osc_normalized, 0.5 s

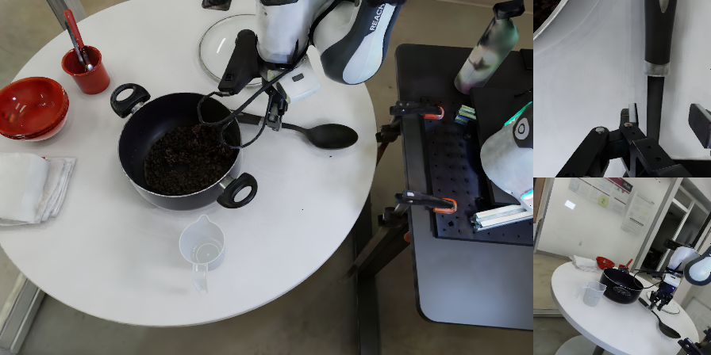R 437 -141 47, -2 -2 -100, -21 -98 3, 51. Camera 431 378 775, 3 -45 -89, -100 -7 0

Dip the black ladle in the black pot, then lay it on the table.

[-0.002, -0.003, -0.071, 0.003, 0.005, 0.000, -0.17]
